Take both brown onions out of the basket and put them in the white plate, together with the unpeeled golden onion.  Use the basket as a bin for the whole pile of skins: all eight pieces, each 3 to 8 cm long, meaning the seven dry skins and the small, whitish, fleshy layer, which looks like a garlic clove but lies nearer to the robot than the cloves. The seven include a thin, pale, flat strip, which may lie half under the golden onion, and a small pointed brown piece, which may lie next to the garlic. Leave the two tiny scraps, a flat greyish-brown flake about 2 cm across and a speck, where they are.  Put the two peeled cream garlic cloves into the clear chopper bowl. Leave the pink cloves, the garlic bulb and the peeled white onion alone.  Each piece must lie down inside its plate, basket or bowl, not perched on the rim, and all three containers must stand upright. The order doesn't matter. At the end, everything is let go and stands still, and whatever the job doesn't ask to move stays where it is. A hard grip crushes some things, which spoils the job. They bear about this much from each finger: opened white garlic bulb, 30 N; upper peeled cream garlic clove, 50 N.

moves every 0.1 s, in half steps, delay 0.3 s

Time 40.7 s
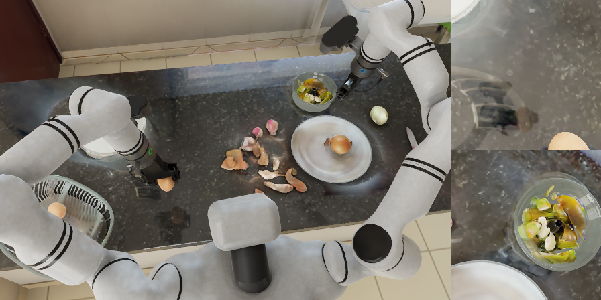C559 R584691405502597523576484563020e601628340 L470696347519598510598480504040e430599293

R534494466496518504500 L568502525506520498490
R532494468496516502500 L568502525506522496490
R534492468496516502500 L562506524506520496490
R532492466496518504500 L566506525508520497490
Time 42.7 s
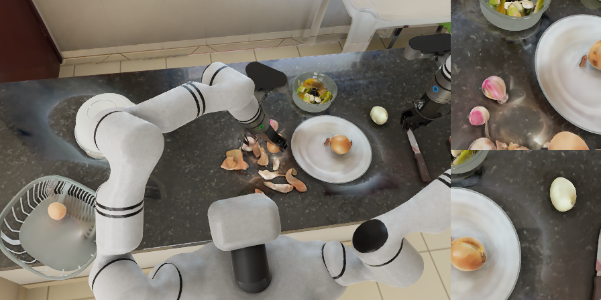C559 R617685373501600503600499510020e615623322 L538696373539590521572484432040e466608320

R517496481496510500500 L564510525510518499490
R504498494 L567512523510518501490
L565512523510516501490
L559532518512518499490
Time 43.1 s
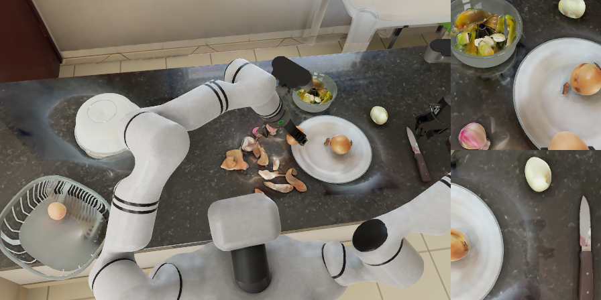C559 R623684368500600500600500501020e616623321 L550695378543587522562489423040e474614324

Re494490498 L553550516512520499490
Re494488496 L541556513510518501490
R498496506 L526534508506508500490
L514534503502502500490
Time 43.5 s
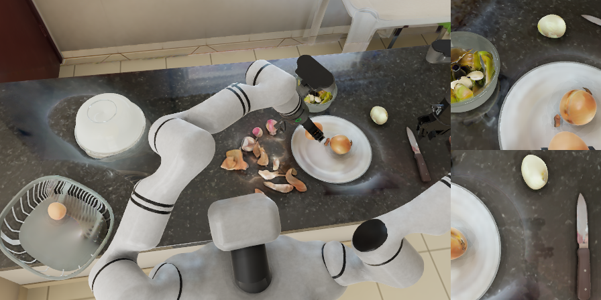C559 R623685368501600499600499500020e615622321 L562700382547585524551496414040e482622327

L508534505502502500490
L504540502
L502534502500502500490
L502528502
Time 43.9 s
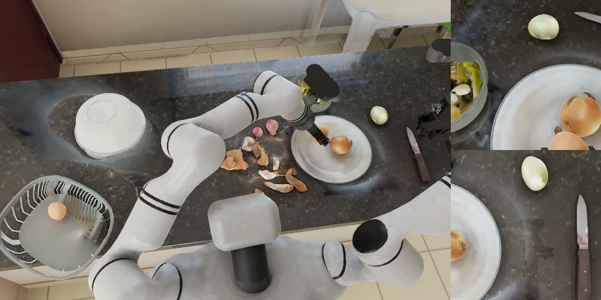C559 R623684368501600500600499500020e615621321 L566706384548584525547499412040e485627328

L502522502
L502520500500502500490
L502518502
L502518502
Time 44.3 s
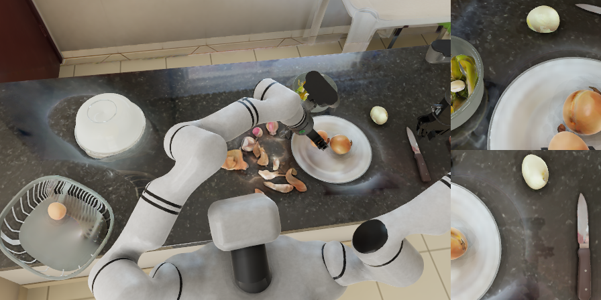C559 R622684368500600500600500501020e615621321 L567711384548584524546499411040e485630330

L504518500502500500490
L502510500502500500514
Re494490496 L498506498500500502511
Re494490496 L498502500500500502510
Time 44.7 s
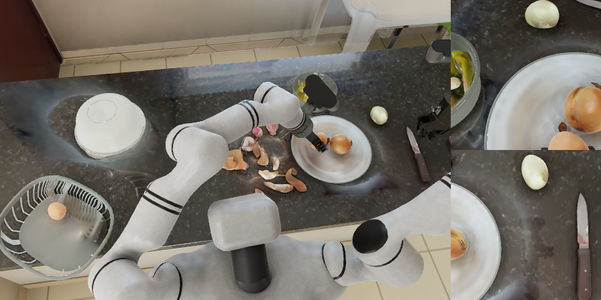C559 R622684368500600500600500501020e615621320 L567714384549584525545500411040e486632330

R498496504
L498504500
R502504494 L498504500
R500504496
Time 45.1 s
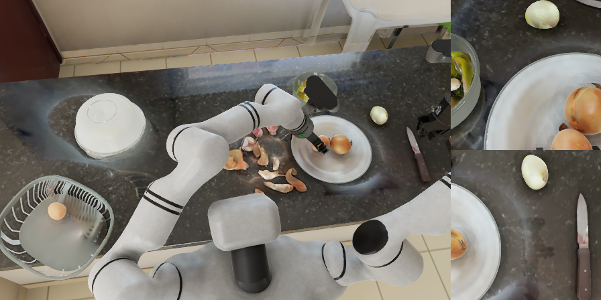C559 R622684369500600501600500501020e614620320 L567714384548584525545500411050e486632330

hold
hold
hold
hold
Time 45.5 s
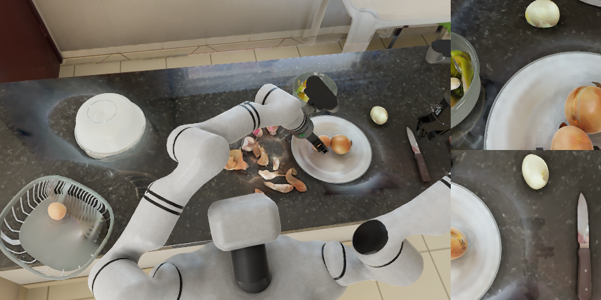C559 R623684368500600500600500500020e614620320 L567714384548584525545501411050e486632330

hold
L490460493
L481420487498498500500
L475416482494486498500
L472440474488476499500
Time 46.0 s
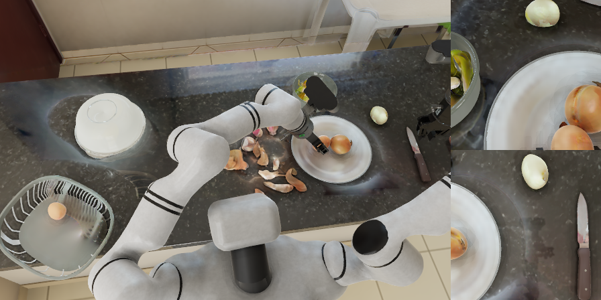C559 R622684368500600500600500501020e614620320 L566713383547585524545500411050e485629329

L462470463486474503500
L462478463488472503500
L461488459486474503484
L463488459486474503484
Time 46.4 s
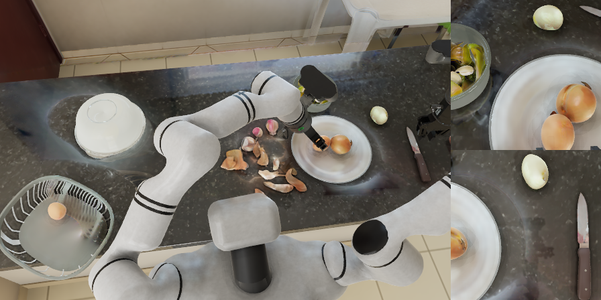C559 R622684368500600500600500501020e614620320 L560702378544587524558493419050e482620325

L461492459486474505490
L461492457487474507500
L461494457487474507500
L461494457485476507500
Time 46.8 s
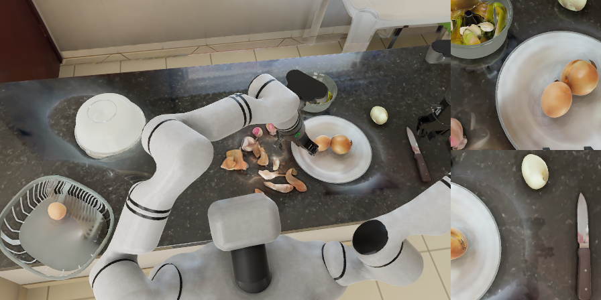C559 R622684368500600500600500501020e614620320 L551701370536591522574487434035e480612319

L461494457485476509500
L461494457485474509500
L461496455487474511500
L459496457487476511500
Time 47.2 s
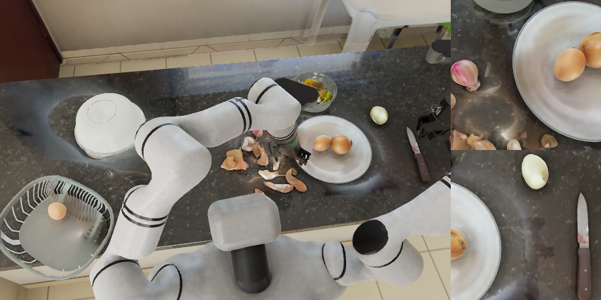C559 R622684368500600500600500501020e614620320 L542700360525595518587486453035e480607313

L461496457485476511500
L461496457485476513500
L465496461487478513500
L472498466489482509500
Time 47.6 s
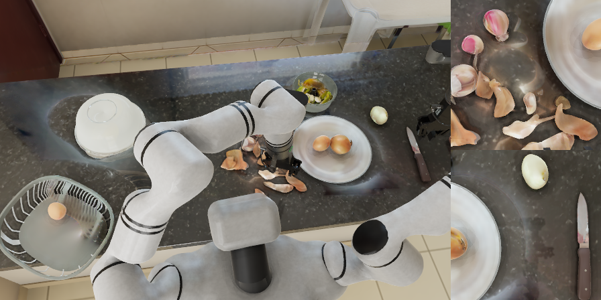C559 R622684368500600500600500501020e614620320 L534700352515598512595489470035e481605310

L476498474491486507500
L487498485496492506500
L491498489496494504500
L491498487496494504500
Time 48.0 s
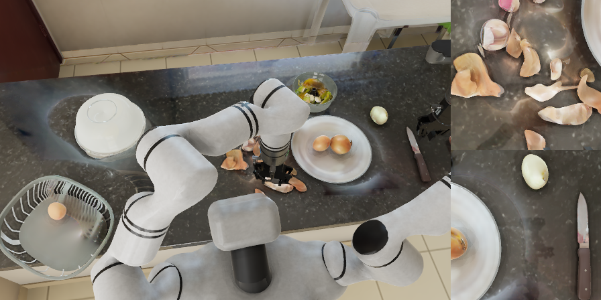C559 R622684368500600500600500501020e614620320 L528700346507600506599494484035e482604308

L487500485496492506500
L491500487496494504500
L491500487496494504500
L491498489496492504500
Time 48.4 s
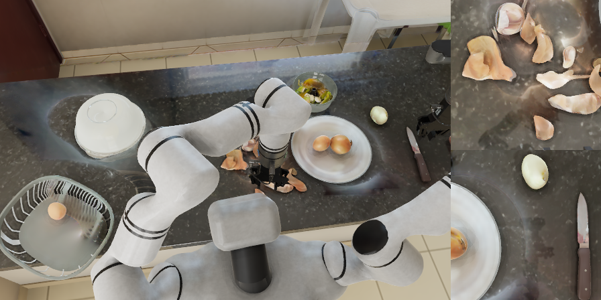C559 R622684368500600500600500501020e614620320 L525700343503600503599497489035e482604308

L491498489496494504500
L496500494
hold
hold
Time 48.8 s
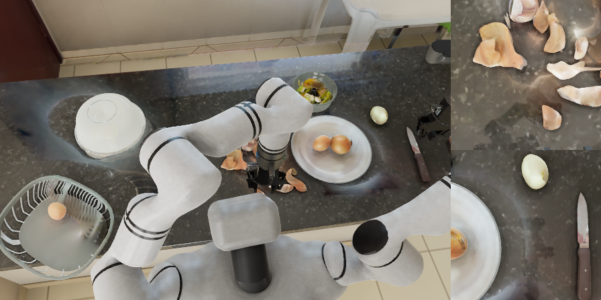C559 R622684368500600500600500501020e614620320 L523700341500600500600500493035e483605307

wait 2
L501522518
L502546534502498500500
L498562534
L498562522500498500500
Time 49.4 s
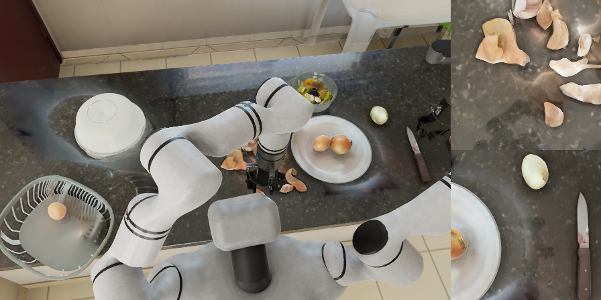C559 R622684368500600500600500501020e614620320 L524702343500600500600500494035e484606309

L497544512
L496536506
L498534502
L496534500
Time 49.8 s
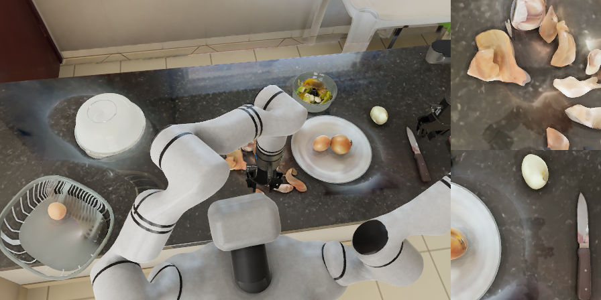C559 R622684368500600500600500501020e614620320 L524712347501600501600500496035e486610312

L498528500
L498522500
L496516500
L496514500
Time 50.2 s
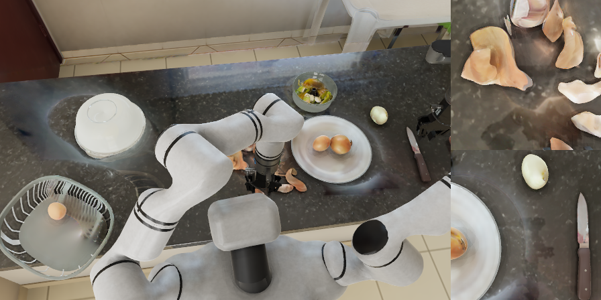C559 R622684368500600500600500501020e614620320 L524718347501600501600499495035e487611314

L498514500
L498514500
L498512500
L496512500
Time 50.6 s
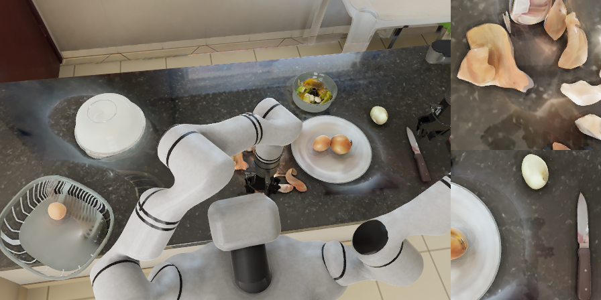C559 R622684368500600500600500501020e614620320 L524721347501600501600499495035e487613315

L498508500
L496504500
L496504500
L496504500
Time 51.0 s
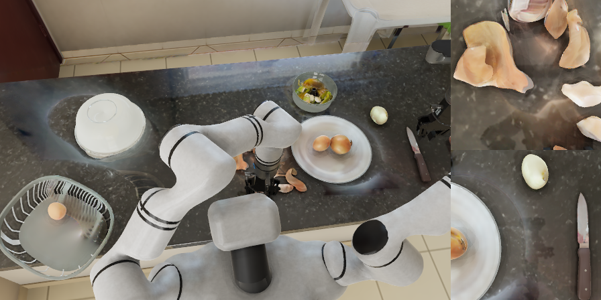C559 R622684368500600500600500501020e614620320 L524722347501600501600499495035e488613315

L496504500
L496504500
L496504500
L496504500
L496504500
L496504500
L496504500
L496504500
L496504500
L496502500500500502490
L496500500500500502490
L496502500500500502493
hold
L500502500500500500473
L498502500500500500474
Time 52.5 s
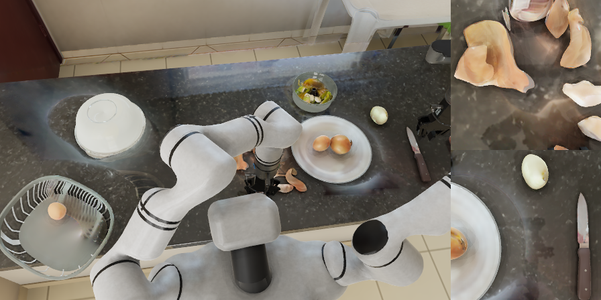C559 R622684368500600500600500501020e614620320 L524722347500600500600500496026e488613315

L498486500500500500482
L498470500500500500482
L502428502500500500482
L504396502
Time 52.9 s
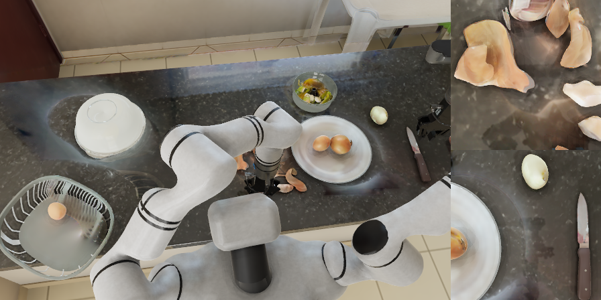C559 R622684368500600500600500501020e614620320 L523721347500600500600500496018e487612314

L508426505
L506472500
L502498496
L502498496
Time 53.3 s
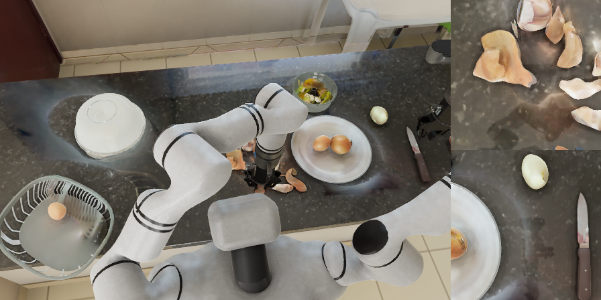C559 R622684368500600500600500501020e614620320 L523707348499600500600501496018e486610313

L502498498
L502498498
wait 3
L478484494
L457466489
L443464490
L437474490
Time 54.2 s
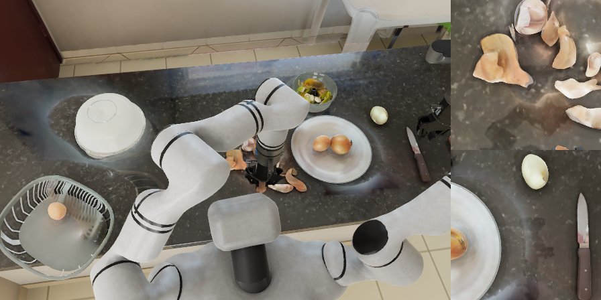C559 R622684368500600500600500501020e614620320 L522706347500600500600500495018e483608312

L433486487
L431492487
L431494487
L431496487
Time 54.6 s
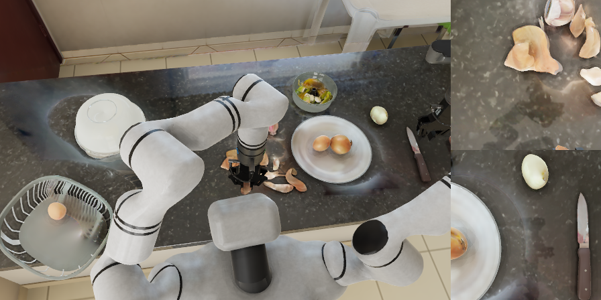C559 R622684368500600500600500501020e614620320 L508701343499600500600501495018e473601307

L431498487
L431498487
L431498485
L433498485
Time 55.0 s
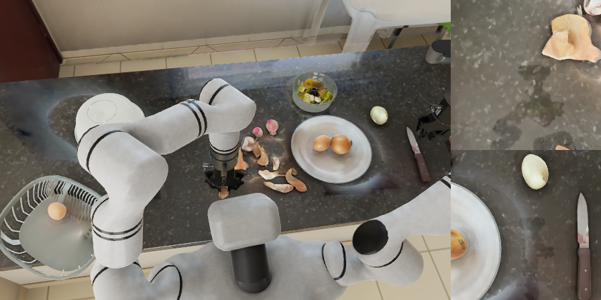C559 R622684368500600500600500501020e614620320 L494701340499600500600501495018e462597303

L433500485
L431500487
L431500485
L433498485
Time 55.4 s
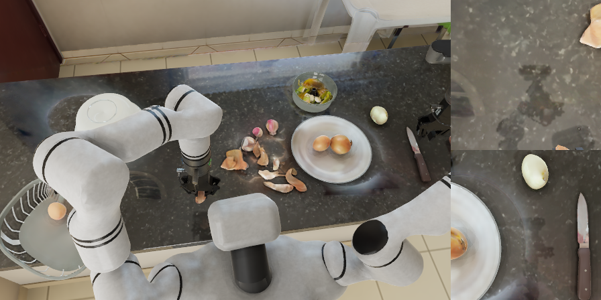C559 R622684368500600500600500501020e614620320 L483701337499600500600501495018e452595299

L433498485
L431500483
L431500483
L433500483
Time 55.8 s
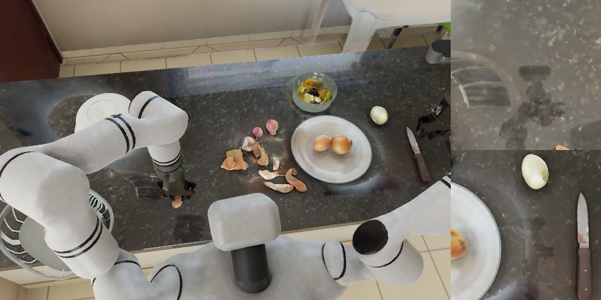C559 R622684368500600500600500501020e614620320 L469700335499600500600501495017e441595294

L433500483
L431500483
L433500483
L433500483
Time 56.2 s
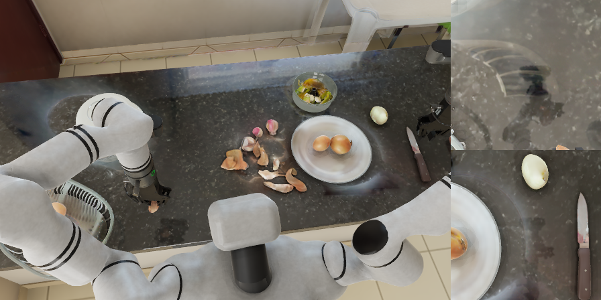C559 R622684368500600500600500501020e614620320 L453700331499600500600501495017e430598287

L433502481
L433502483
L433502483
L431500485
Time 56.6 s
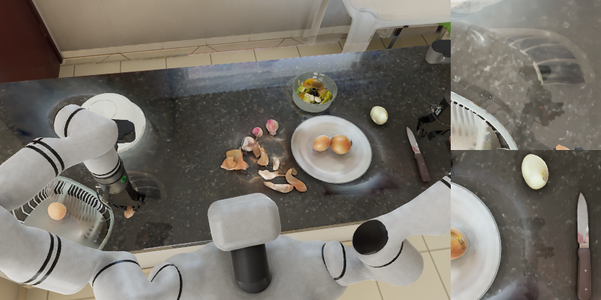C559 R622684368500600500600500501020e614620320 L441700328499600500600501495017e422602281

L433502483
L433504483
L439518484
L443532486
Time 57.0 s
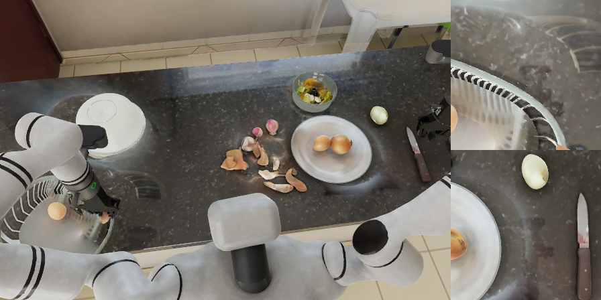C559 R622684368500600500600500501020e614620320 L426701324499600500600501494017e414608274

L465546490
L482550495
L492544495
L494524496
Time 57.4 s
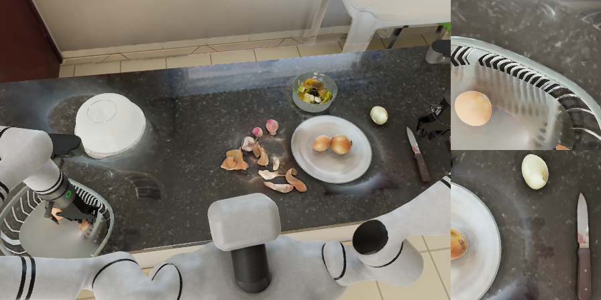C559 R622684368500600500600500501020e614620320 L417706322500600500600500495017e412610271

L496520496
L498522498
L496524496
L498520496
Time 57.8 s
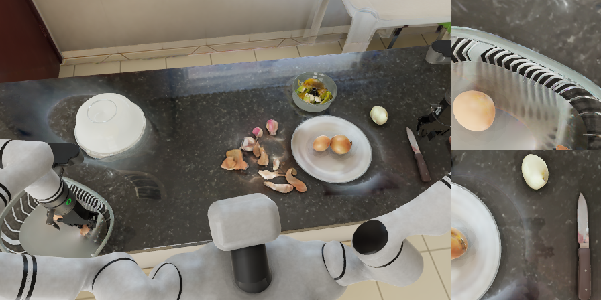C559 R622684368500600500600500501020e614620320 L417712322500600501600500496017e412610272

L498518496
L498516496
L498516496
L500514496
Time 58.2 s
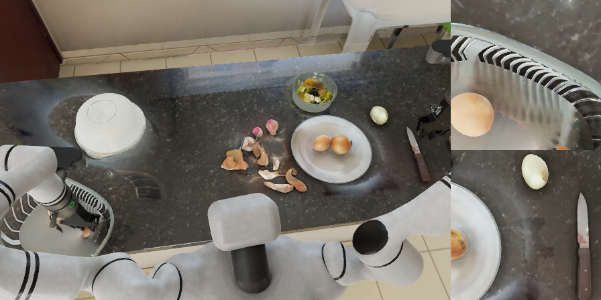C559 R622684368500600500600500501020e614620320 L416717322500600501600500495017e413608274

L500508496
L498502496
hold
hold
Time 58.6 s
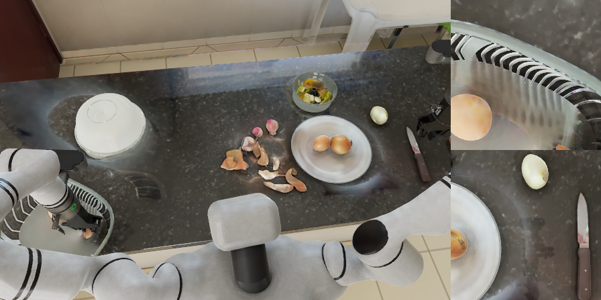C559 R622684368500600500600500501020e614620320 L417718322500600501600500495017e414608275

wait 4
L500500500500500500519
L500500500500500500519
L500458500500498500516
L498418500
L497422512504484498500
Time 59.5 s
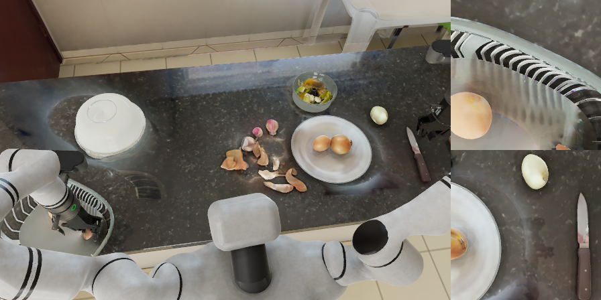C559 R622684368500600500600500501020e614620320 L416718322500600500600500496032e413608274

L493446510502470498500
L487460509502466498500
L481464513502464500500
L475470514502464500527
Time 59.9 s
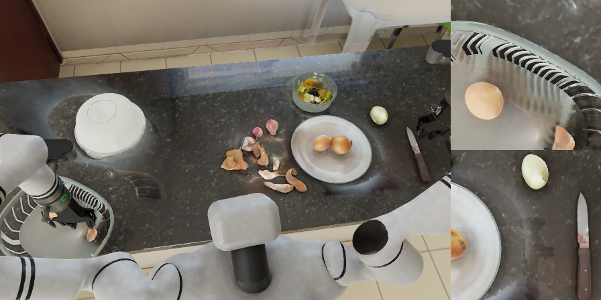C559 R622684368500600500600500501020e614620320 L415705322500600499600500508035e411611270

L471472516500466500527
L467478516500466500517
L463484513500464500500
L477492506500478500500
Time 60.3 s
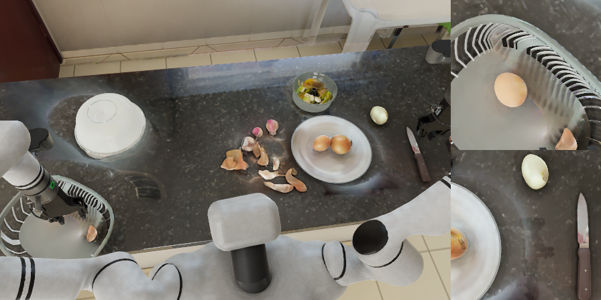C559 R622684368500600500600500501020e614620320 L410699324500600500594500533058e412610271

L481492507500482500500
L479492509498478500500
L475492508498476502500
L486496505500486502500
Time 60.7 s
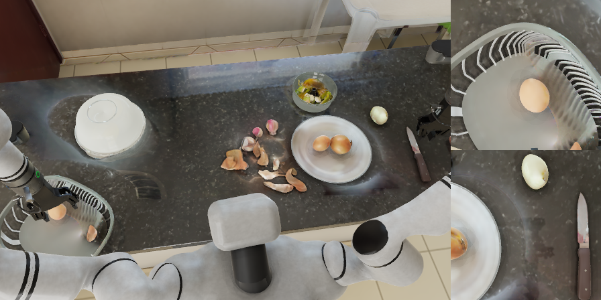C559 R622684368500600500600500501020e614620320 L405696326501600501587499550060e413608274

L492496505500490500500
L490496505500490500500
L486494505500488500500
L488496505500486500500
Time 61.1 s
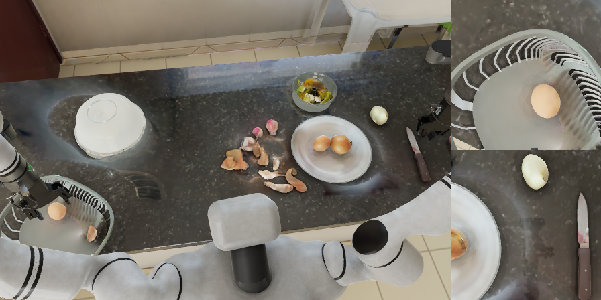C559 R622684368500600500600500501020e614620320 L401695328500600500580500561060e415607277

L488496505500486500500
L490496505500490500500
L494498504
hold
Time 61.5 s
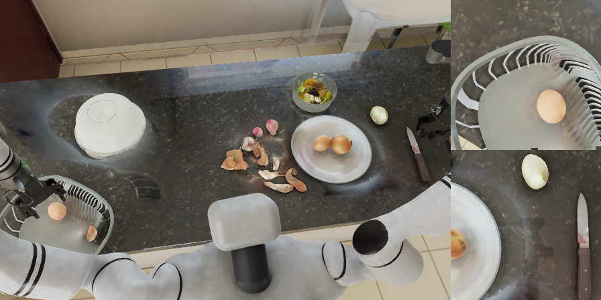C559 R622684368500600500600500501020e614620320 L398694329500600500574500567060e416606278

hold
hold
L491518509500496500500
L483538519500494500500
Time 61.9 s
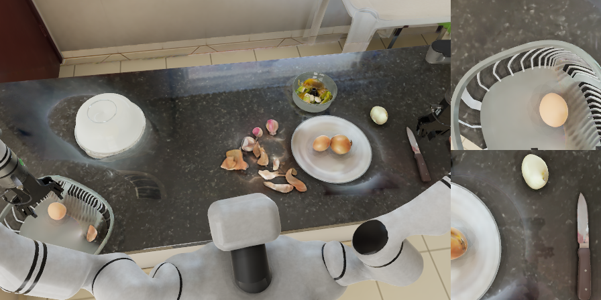C559 R622684368500600500600500501020e614620320 L398694329500600500573500568060e416606280

L477548520498492500500
L479550519498492500500
L483554511498492502500
L490558505498492502500
L498560500
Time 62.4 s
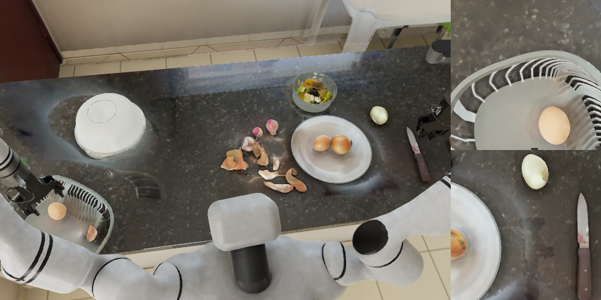C559 R622684368500600500600500501020e614620320 L394703334500600501569499572060e418606287

L500558498
L502544496
L502528498
L502518500
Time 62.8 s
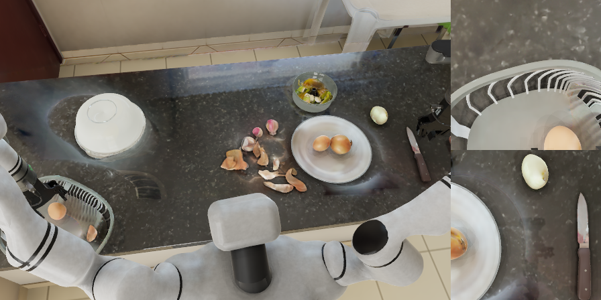C559 R622684368500600500600500501020e614620320 L393713334499600500567500574060e418606292

L504512502
L504506502500502498488
L504502502500502498488
L502500502500500500460
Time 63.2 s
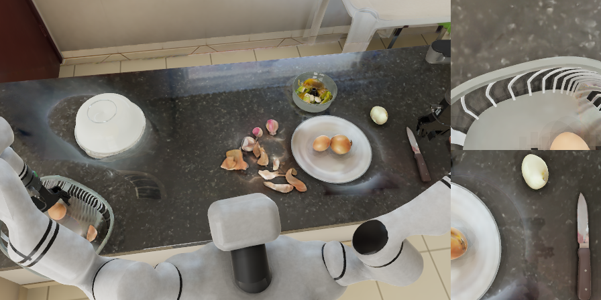C559 R622684368500600500600500501020e614620320 L393718334499600500567501574060e417607294

L502498502502500500460
L502498502502502500460
L500500500500500500460
L500500500500500500460
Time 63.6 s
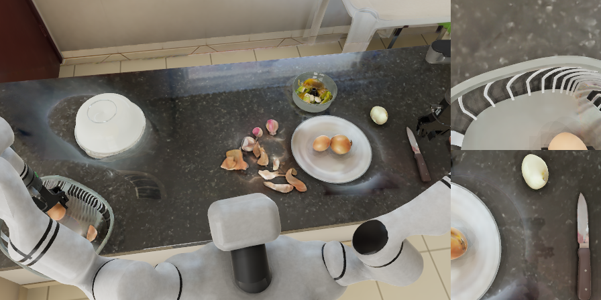C559 R622684368500600500600500501020e614620320 L393718334500600500567500574040e417608294

hold
L500484500
L500470500
L498430502
L498398502
